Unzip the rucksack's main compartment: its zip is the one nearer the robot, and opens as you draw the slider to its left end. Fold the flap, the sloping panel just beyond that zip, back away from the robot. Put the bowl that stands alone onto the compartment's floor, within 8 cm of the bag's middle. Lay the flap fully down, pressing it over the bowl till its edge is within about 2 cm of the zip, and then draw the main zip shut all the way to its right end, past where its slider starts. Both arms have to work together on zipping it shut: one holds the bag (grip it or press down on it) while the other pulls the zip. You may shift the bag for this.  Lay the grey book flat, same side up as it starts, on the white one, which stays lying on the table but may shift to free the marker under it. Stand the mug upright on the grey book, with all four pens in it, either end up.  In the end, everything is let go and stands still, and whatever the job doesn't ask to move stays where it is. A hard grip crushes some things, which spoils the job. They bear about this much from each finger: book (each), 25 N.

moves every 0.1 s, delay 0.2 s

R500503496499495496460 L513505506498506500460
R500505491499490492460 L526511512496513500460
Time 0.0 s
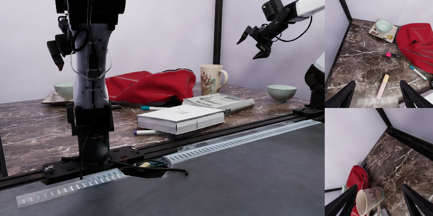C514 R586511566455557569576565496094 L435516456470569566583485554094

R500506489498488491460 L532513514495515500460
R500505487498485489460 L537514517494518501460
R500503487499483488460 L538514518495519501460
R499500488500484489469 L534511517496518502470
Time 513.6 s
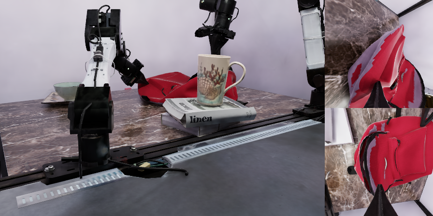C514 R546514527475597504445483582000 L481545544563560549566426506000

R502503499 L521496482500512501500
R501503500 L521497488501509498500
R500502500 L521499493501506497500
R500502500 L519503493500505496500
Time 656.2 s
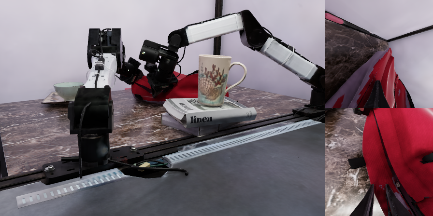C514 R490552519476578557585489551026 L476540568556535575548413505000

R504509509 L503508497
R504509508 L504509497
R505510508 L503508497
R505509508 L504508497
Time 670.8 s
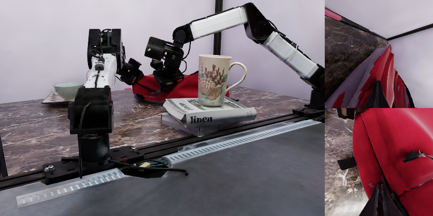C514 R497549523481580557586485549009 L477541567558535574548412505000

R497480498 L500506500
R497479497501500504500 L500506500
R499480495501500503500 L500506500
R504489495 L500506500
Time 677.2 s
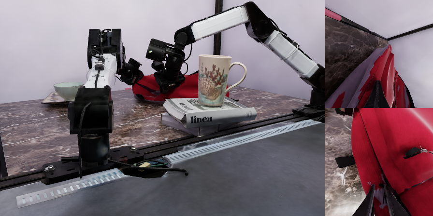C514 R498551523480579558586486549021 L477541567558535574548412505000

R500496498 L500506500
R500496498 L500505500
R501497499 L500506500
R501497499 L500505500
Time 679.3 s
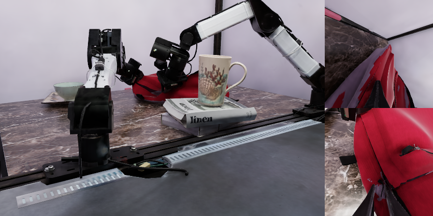C514 R499549522475576560586489549021 L477541567558535574548412505000

R502503498 L500506500
R503503498 L500506500
R503503498 L500505500
R503503498 L500506500
R503503498 L500505500
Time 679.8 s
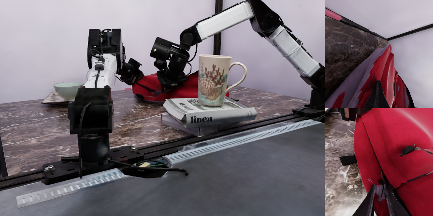C514 R499549522474576560586490549021 L477541567558535574548412505000

R503503498 L500506500
R503503498 L500505500
R503503498 L500506500
R503503498 L500506500
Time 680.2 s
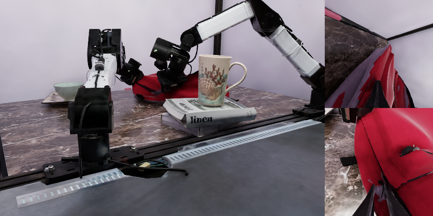C514 R499549522474574562587490549021 L477541567558535574548412505000

R503503498 L500505500
R503503498 L500506500
R503503498 L500505500
R504503497 L500505500
R504504497 L500506500
R504505496 L500506500
R505506496 L500506500
R505506497 L500506500
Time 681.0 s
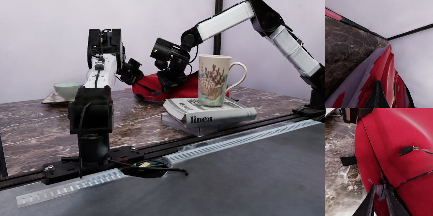C514 R499549521474574562587490549021 L477541567558535573548412505000

R505507497498500497500 L500506500
R504507497498500497500 L500506500
R504507497498500497500 L500506500
R504507497498500497500 L500506500
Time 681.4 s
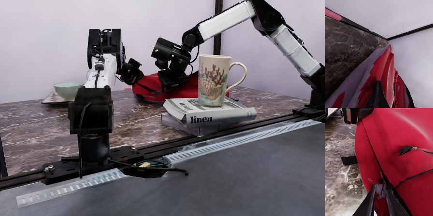C514 R499549521473573563587490549021 L477541567558535573548412505000

R504507497498500497500 L500506500
R504507497498500497500 L500506500
R504507497498500497500 L500506500
R504507498498500497500 L500506500
R503507497498499497500 L500506500
R503507498499499497500 L500506500
R503507498499499497500 L500505500
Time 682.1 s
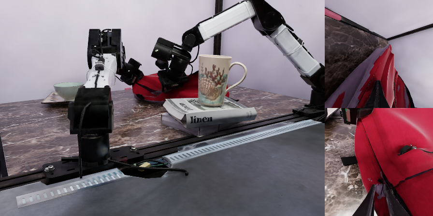C514 R499549521473573562587491548021 L477541567558535573548412505000

R503506498499499497500 L500506500
R503506499499499497500 L500506500
R503506499 L500506500
R502506499 L500506500
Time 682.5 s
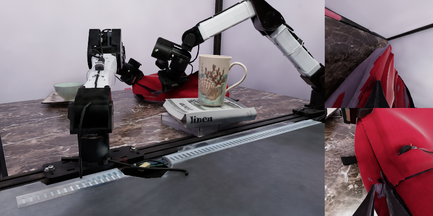C514 R499548521474574562587490548021 L477541567558535573548412505000

R502506499 L500506500
R502506499 L500506500
R502506499 L500506500
R502506499 L500506500
R502506499 L500506500
R502506499 L500505500
R502505499 L500506500
R501504499 L500506500
R500503499 L500506500
R501503499500500498491 L500506500
R500503500500500499491 L500506500
R499503500500500499487 L500506500
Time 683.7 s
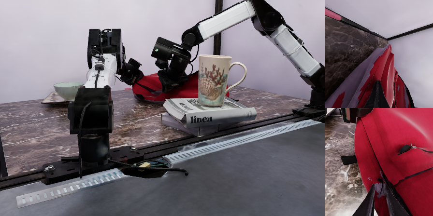C514 R500548521475574562587489549018 L477541567558535573548412505000

R497503499500500501490 L500506500
R498503500500500500491 L499506500
R499503501501500500492 L500506500
R499503501501500500495 L499506500
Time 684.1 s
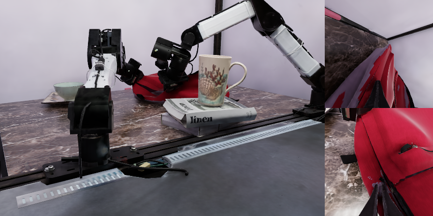C514 R500549520475575561587489549009 L477541567558535573547412505000

R499503501501500500495 L499506500
R499502501501500500495 L499506500
R499503501 L499506500
R499503501 L499505500
R499503500 L499506500
R499503501 L499505500
R499503501 L499506500
R499503500 L499506500
R499503500 L499505500
R499503501 L499505500
R499503501 L499506500
R499503500 L499506500
R499503500 L499506500
R499503501 L499505500
R499503501500500500514 L499506500
R499503501500500500510 L499506500
R499502501501500500508 L499506500
R501502503 L499506501
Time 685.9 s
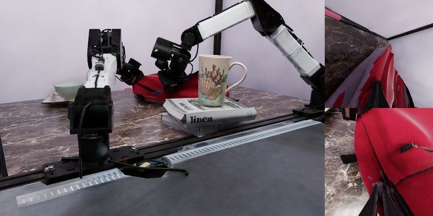C514 R499549520474575561586489549019 L478541567558535573547412505000

R501501503 L499506501
R501502502 L499505501
R514508499496500493500 L499505501
R525513496492500487500 L499506501
R528514496491500486500 L499505501
R522511498488500482500 L499506501
R515509501484501480500 L498506501
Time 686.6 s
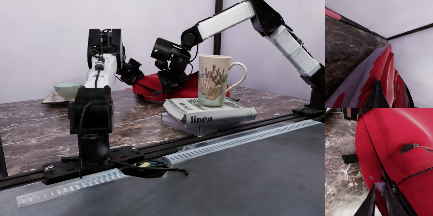C514 R500549520476576561586488549018 L478541567559535573547412505000

R509508503485501482500 L498506501
R505506504487501488500 L498506501
R504503504490501494500 L498506501
R502501504492501497500 L498506501
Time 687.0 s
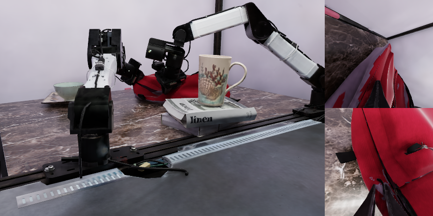C514 R499550520486583554584481551018 L478541567559535573547412504000

R499500506494501498500 L498506501
R497499507495502500500 L498506501
R494499508495502501500 L498506502
R492497508495502503500 L498506501
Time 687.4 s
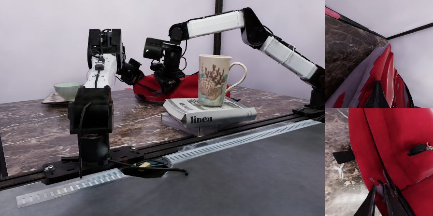C514 R499550521489586550584480551018 L478541567559535573547412504000

R492497508496502503500 L498506501
R493496507497501504500 L498506501
R493495506498501504500 L498506501
R493495506498501505500 L498506501
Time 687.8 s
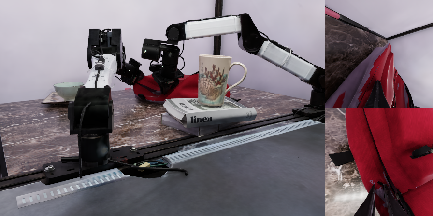C514 R499551521491587548584480551018 L478541567559535573547412504000

R494495506498501505500 L498506501
R493495506498501505500 L498506501
R494495506498501505500 L498506501
R494494505498501504500 L498506501
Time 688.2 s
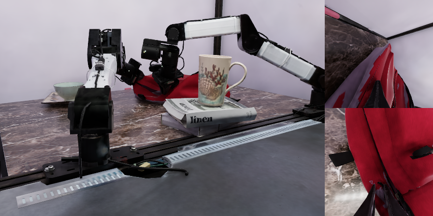C514 R499551522491587548584480551018 L478541567559535573547412504000

R494494505498501504500 L498506501
R494494504498501504500 L497506502
R494494504499501504500 L498506501
R495494504501501504500 L498505501
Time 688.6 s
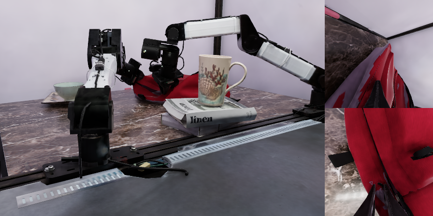C514 R499551522491588546584482551018 L478541567559535573547412504000

R495494504502501503500 L498506501
R495494503502500503500 L498506501
R495494503502500503500 L498506501
R495494502502500503500 L498506501
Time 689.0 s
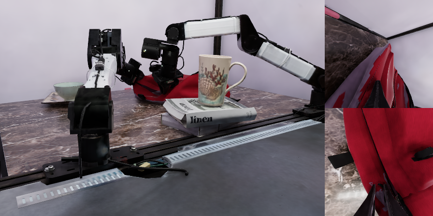C514 R498552522491589545584483551018 L478541567559535573547412504000

R496494502502500503500 L498506501
R497495502 L498506502
R497495502 L498506501
R498494501 L498506501
R499493500 L497506501
R500493499 L498506502
R500493499 L498506501
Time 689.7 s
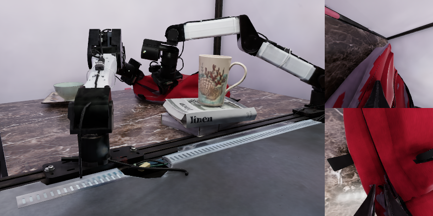C514 R498552523490588546584483551018 L478541567559535573547412504000

R500493499 L498506501
R500493499 L498506501
R500493500 L498506501
R500493500500500501491 L498506501
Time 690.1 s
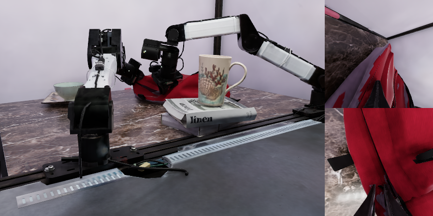C514 R498552523490588546585483551018 L478541567559535573547412504000

R499493500500500501491 L498506501
R498494499500500501488 L498506501
R495494498500500502491 L498506501
R495495498500500502492 L498506501
R494495498500500503495 L498506501
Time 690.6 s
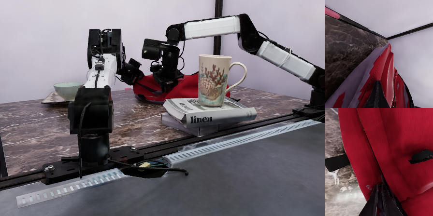C514 R499552524492588546585482550009 L478541567559535573547412504000

R494498500501500502495 L498506501
R495499501 L498505501
R495499501 L498505501
R497501503 L499505501
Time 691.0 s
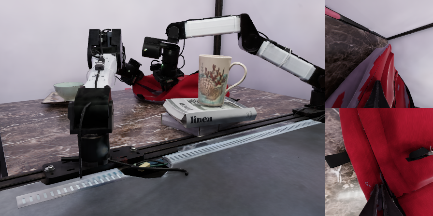C514 R499550523490589544585484551009 L478541567558535573547412505000

R498503503 L500504500
R499503504 L500504500
R500502504 L500504500
R500502504 L500504500
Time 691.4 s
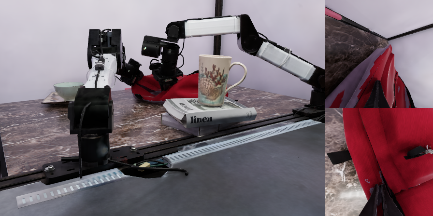C514 R498550522489589544585485550009 L477541567558536573548412505000

R500502504 L500504500
R500502504 L500504500
R500502503 L500504500
R500502503 L500504500
R500502503 L500504500
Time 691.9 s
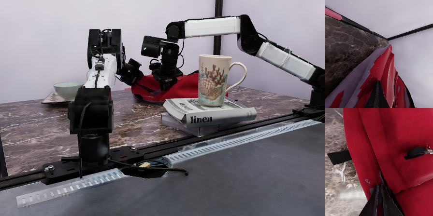C514 R498550522490589545585485550009 L477541567558536573548412505000

R500502502 L500504500
R501501502 L500504500
R501501501 L500504500
R501501501 L500504500
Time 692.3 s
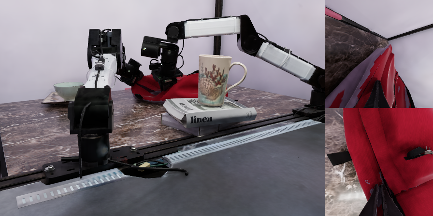C514 R498550523489588546585484550009 L477541567558536573548412505000

R501501501 L500504500
L500504500
L500504500
L500504500
R489494505504500506507 L500504500
R480489508507501511500 L500504500
R474485511509501514500 L500504500
R480483510511502516500 L500504500
R486481508512502517500 L501504499
